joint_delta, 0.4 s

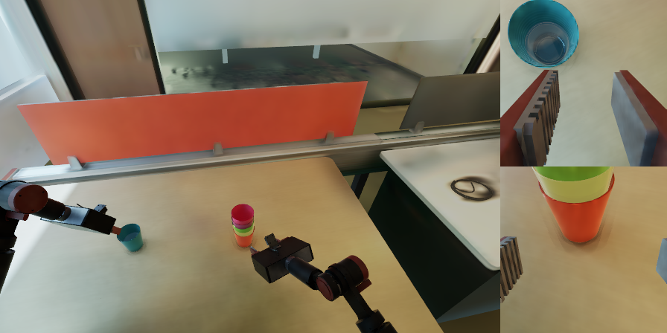R joints 114 -93 -118 -80 9 50 0, 528 -40 117, 70 40 -60, 48 -88 -2, 70. L joints -109 -76 95 -111 -28 104 -3, 533 414 189, 37 -23 -90, -25 -96 14, 26. Torso joints 617. Base. Camera 102 -2 783, 78 1 -63, 0 -100 0

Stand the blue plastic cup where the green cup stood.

done
